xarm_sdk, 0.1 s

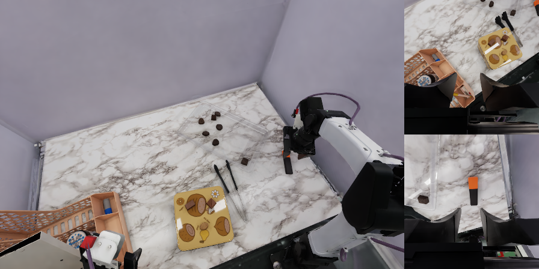R 309 -447 88, 17 -12 -98, -46 -89 3, 50. L 194 172 208, 68 -45 -57, -55 -83 0, 64. Camera 125 -10 756, 50 -17 -85, -34 -94 -1
right.set_servo_cartesian([308.7, -446.9, 88.2, 178.3, -11.9, -26.9])
right.set_gripper_position(486)
left.set_servo_cartesian([193.6, 171.8, 207.5, -179.5, -55.2, -34.1])
left.set_gripper_position(626)

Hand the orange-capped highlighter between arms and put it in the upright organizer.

right.set_servo_cartesian([313.0, -455.1, 85.5, 179.8, -11.8, -27.6])
right.set_gripper_position(484)
left.set_servo_cartesian([193.5, 171.7, 207.7, -179.5, -55.2, -34.1])
left.set_gripper_position(641)
